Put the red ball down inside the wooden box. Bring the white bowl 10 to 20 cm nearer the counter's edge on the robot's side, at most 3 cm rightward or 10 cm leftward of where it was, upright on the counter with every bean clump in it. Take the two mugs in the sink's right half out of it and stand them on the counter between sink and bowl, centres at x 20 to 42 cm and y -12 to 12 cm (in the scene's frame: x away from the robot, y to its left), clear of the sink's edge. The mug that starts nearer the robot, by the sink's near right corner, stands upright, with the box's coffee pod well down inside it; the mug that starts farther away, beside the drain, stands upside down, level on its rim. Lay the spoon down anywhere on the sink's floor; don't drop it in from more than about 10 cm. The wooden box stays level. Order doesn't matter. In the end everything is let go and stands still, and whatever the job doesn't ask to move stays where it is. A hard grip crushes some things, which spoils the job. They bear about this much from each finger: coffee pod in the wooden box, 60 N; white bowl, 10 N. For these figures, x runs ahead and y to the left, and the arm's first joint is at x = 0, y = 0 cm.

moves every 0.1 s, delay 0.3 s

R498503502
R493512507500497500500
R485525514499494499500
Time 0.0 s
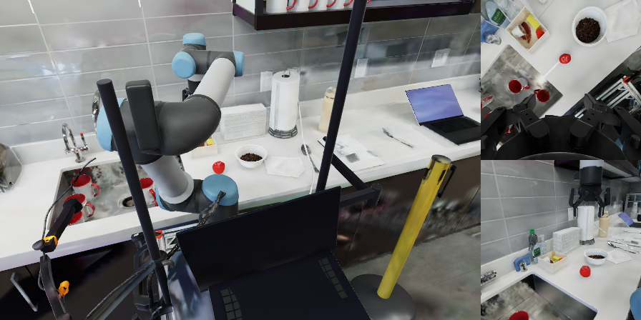C536 R460642520499600503589502455085

R476541519498490499500
R466554521498487498500
R456566518498485498500
R447576511498483498500
R441584501498482497500
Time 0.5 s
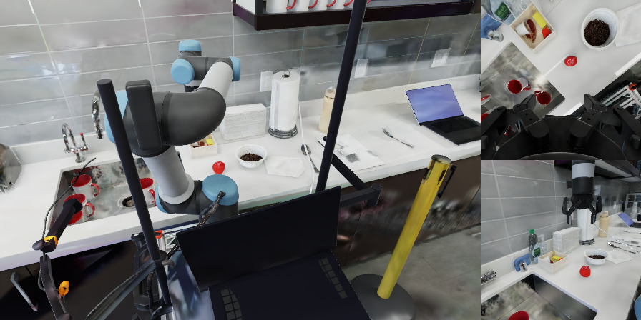C536 R452654527500600502594500465085

R438588488498481497500
R438589475498480497500
R443587463498480497500
R449584453498481497500
R457577447499482496500
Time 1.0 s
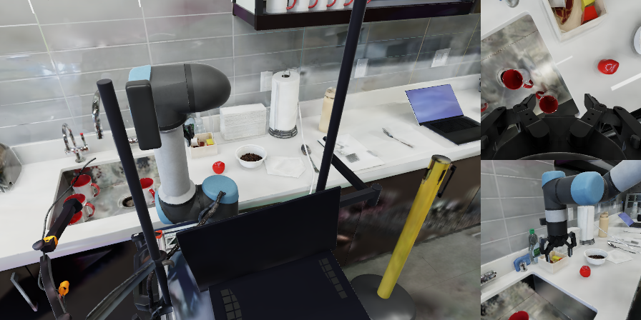C536 R426690527504600501600496492085

R466568444499484497500
R476557446499485497500
R485546452499488498500
R492533462499491498500
R497521475500495498500
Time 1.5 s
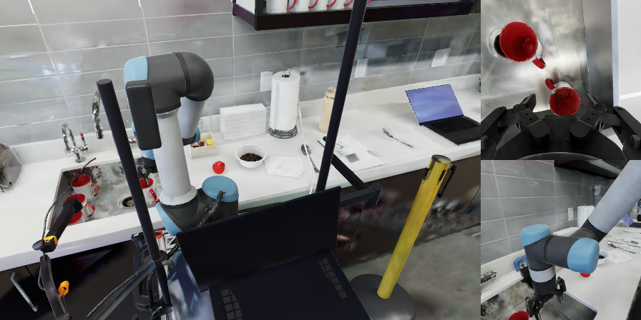C536 R406723505508600502598492520085

R500510487
R501504494
R502502496
R502502496
R502502497
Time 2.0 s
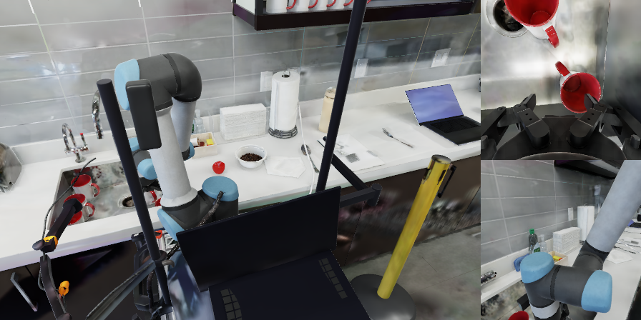C536 R404731496509600504596490528085

R502502497
R502501498
hold
hold
hold
hold
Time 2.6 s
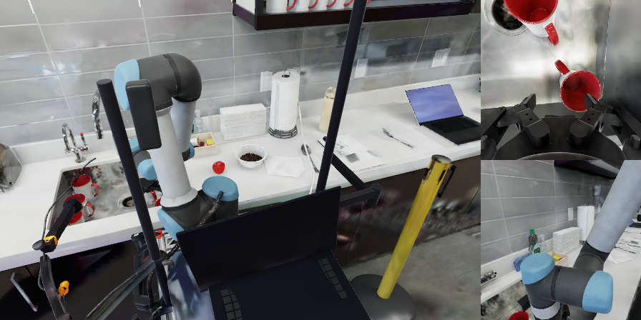C536 R404732495510599503595490528085

R501503501500500501481
R501506502499499501481
R502511502499499501468
R501513502500500500482
R501514502500500500475
R501514502500500500487
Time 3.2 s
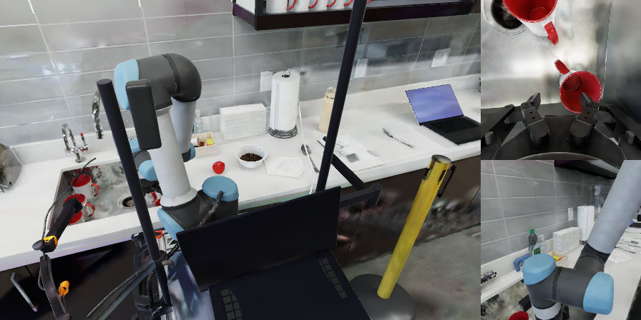C536 R405734495509600502595491529065

R501515501500500500477
R501515501500501500487
R501510501500501500481
R501504501500500500492
R500500501500500500472
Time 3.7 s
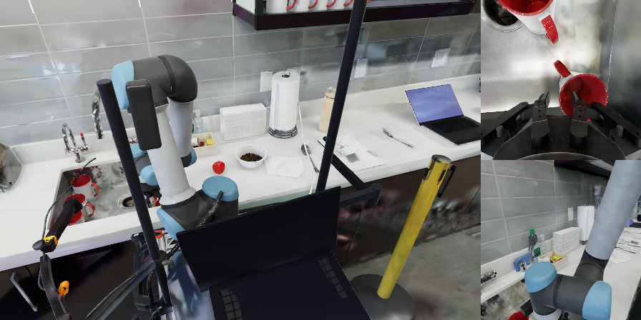C536 R405740496509600503595491529029

R500500501500500500480
R499500501500500500481
R499500501500500500492
R500486501500500500492
R500472500500500500492
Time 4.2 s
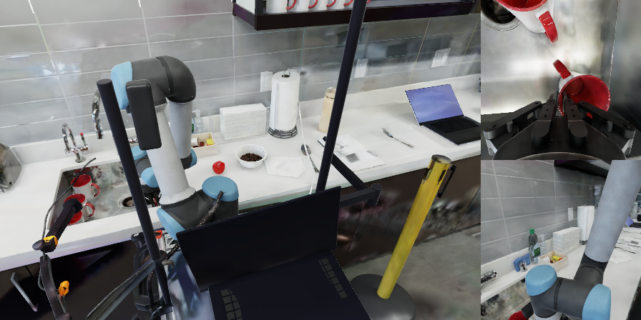C536 R405741496509600502595490529008

R499451501500501501492
R499441501
R499432502501505501492
R499432502501508500492
R499431502501514500492
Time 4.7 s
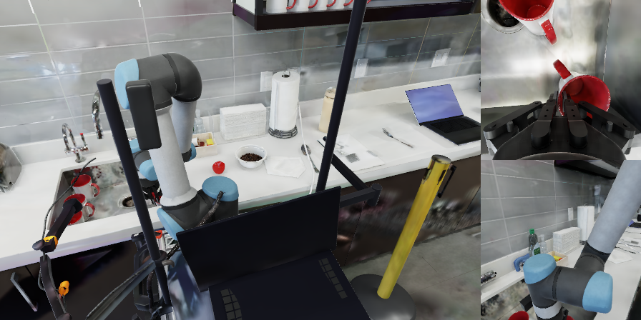C536 R406727495509600501596491528008

R498432502501516500492
R499432502501520501492
R499432502501521501492
R499456502500514501492
R498479502500506501492
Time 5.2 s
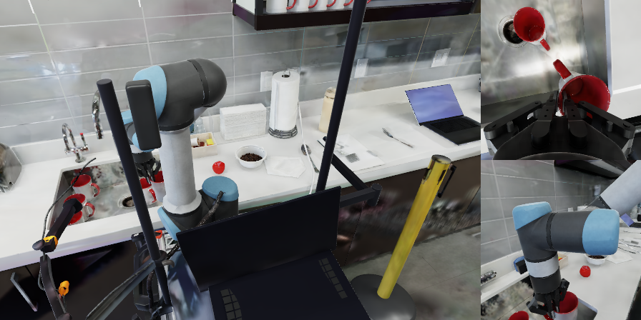C536 R406697495510599500599490508008

R499499501
R499498501
R499498501
R499498502
hold
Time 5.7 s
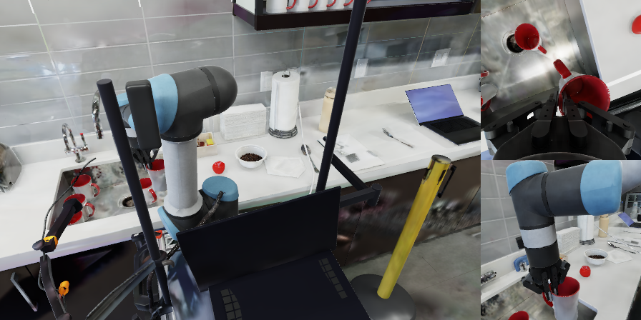C536 R406686496509600499599491495008

hold
R503499503501502500493
R513500511501507500493
R528501521500514500493
R543502530500522500493
R556503533500528499493
R567504533500533499493
R576505530499536500493
R580506524499538500493
R581506517499539500493
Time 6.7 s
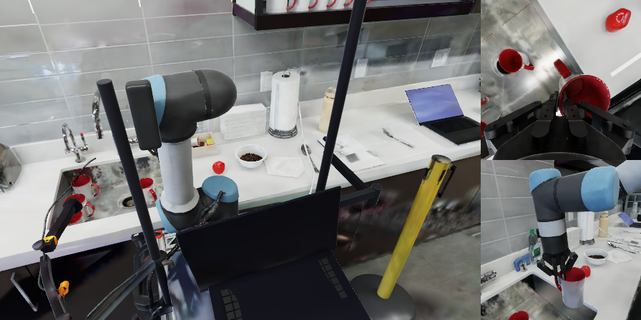C536 R425687509509600497592491462008

R577507509500538499493
R572506502500535500493
R562507496499531500493
R552506493499527500493
R538505493499521500493
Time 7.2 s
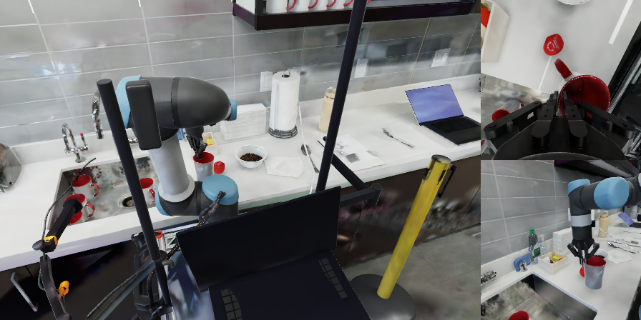C536 R463689517505600492551491414008

R524504494500513500493
R510503496500505500493
R502502497
R499501498
R500501498
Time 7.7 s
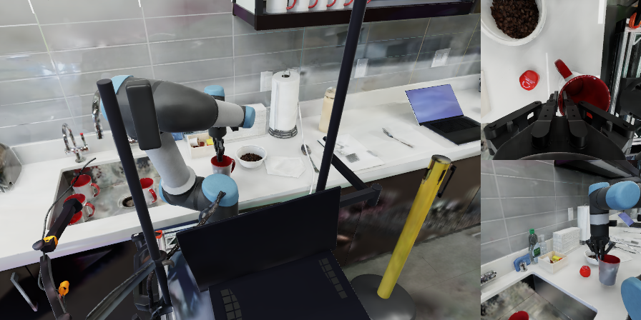C536 R476690515503600491528491405008

R500502499
R500502499
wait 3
R499505499
R499509499
R499512499
R500512500499501500493
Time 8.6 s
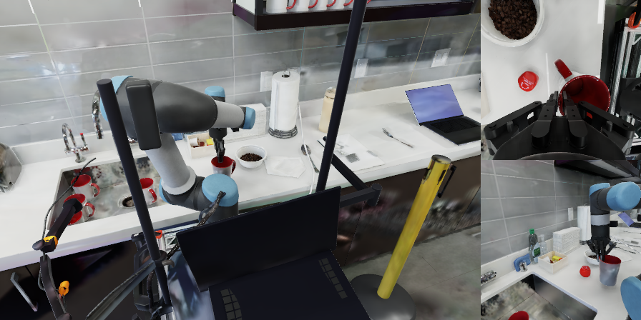C536 R476691515503600491529491405008

R500513500
R500513500
R499510499
R499507500
R500504500500500500524
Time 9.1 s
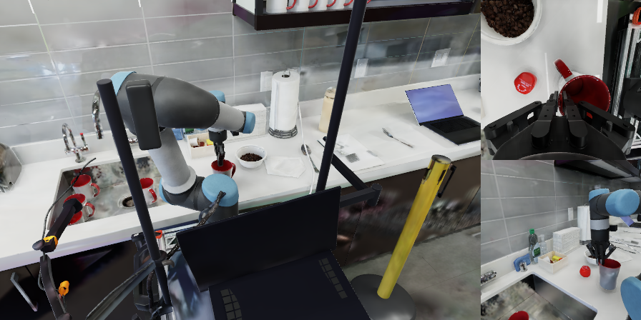C536 R476696515503599490528490404008

R500502500500500500524
R500501500500500500524
R500501500500500500514
R500490501
R499479502
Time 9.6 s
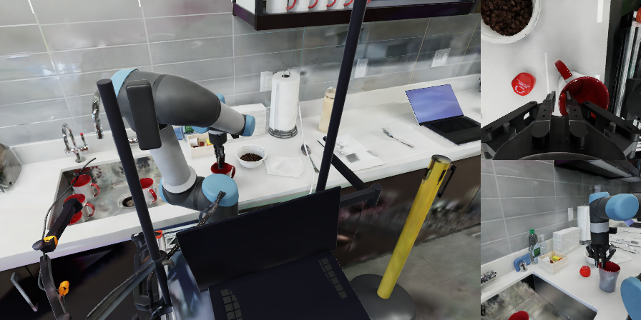C536 R476698514503600490528490404030

R497468509503501500510
R495466514506503499510
R492470521512505499526
R490476524515506498517
R492487517511504499516
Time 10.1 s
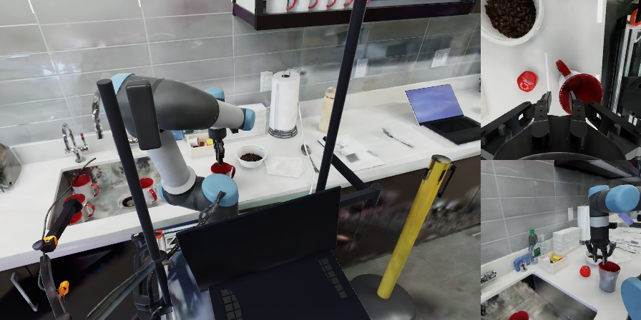C536 R475689517503600493526493404041

R496494508505502499505
hold
hold
hold
hold
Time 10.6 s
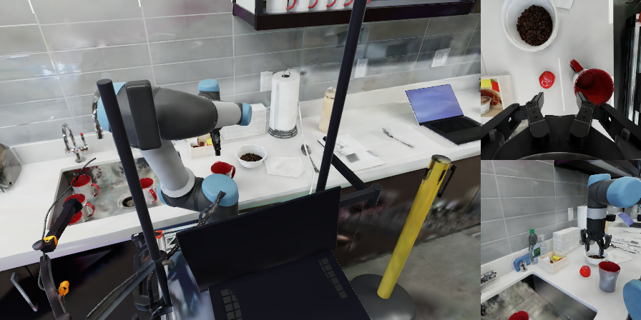C536 R473683523505600506521505402059

R499500504
R497501517503501500500
R494503535506503500500
R489505554510504501500
R484508566512505502500
R477512574514505503500
R470517576514506503500
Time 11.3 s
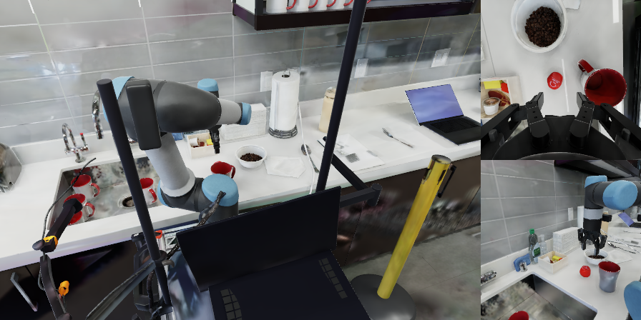C536 R471684533505599512518511402059

R464521574514505504500
R460524568514505506500
R459525559513504507500
R462524547510503506500
R469520535508502505500
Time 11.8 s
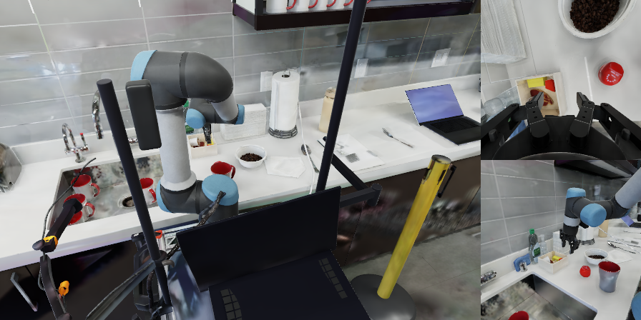C536 R457692566501594534509533406059

R480513521505501503500
R490506510502501502500
R497501503
hold
hold
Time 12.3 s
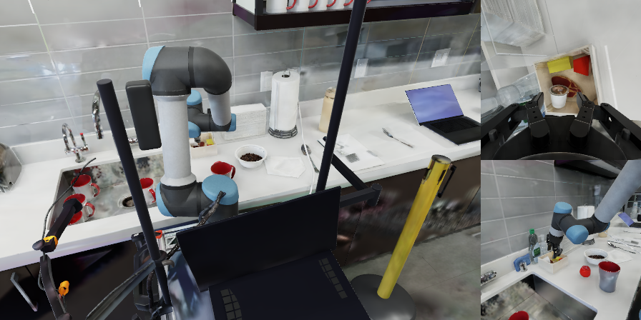C536 R445700580496590544503544410059

hold
R500504504
R500509506501501500500
R500513508
R500514508
R499514507500501500500
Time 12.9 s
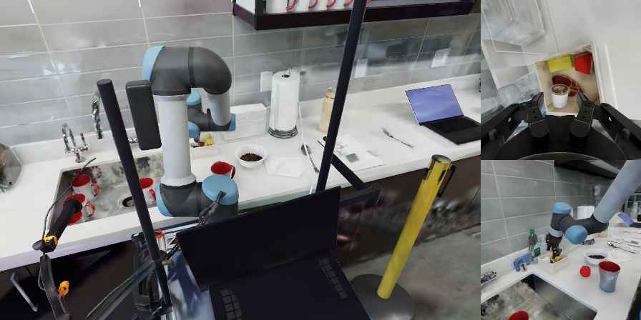C536 R445701581496590544503544410059

R499514507
R499513507
R500514507
R500513507
R500514507
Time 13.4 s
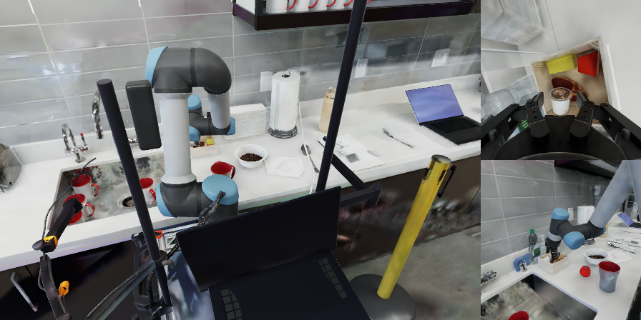C536 R444707584496589545501545411059

R500510505
R500507503
R500502502
hold
R500501501500500500460
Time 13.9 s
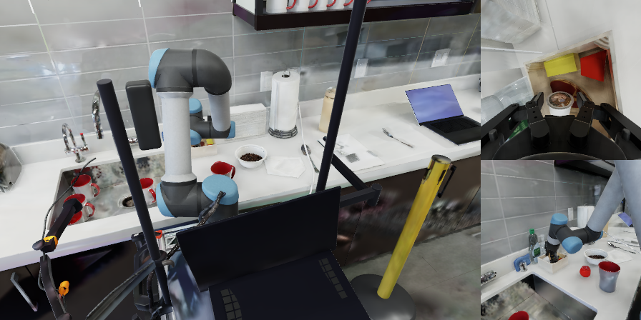C536 R444712586496589545501545411059

R501501500500500500460
R500501500500500500460
R500500500499500500460
R501489493499500500460
R501476487500500500460
